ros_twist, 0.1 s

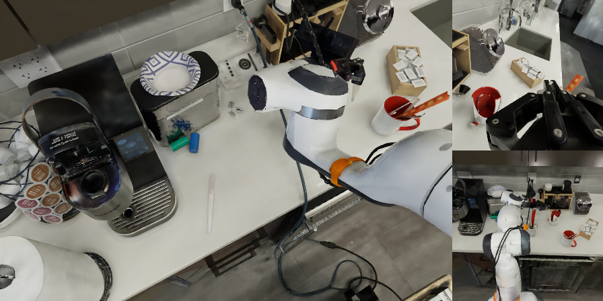R 670 -180 302, 13 -93 -34, -93 -23 28, 5. Camera 334 342 902, 39 -19 -90, -43 -90 0

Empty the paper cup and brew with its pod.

twist: {linear: {x: -0.033, y: -0.135, z: 0.006}, angular: {x: 0.08, y: -0.12, z: -0.17}}
gripper: {position: 0.000}
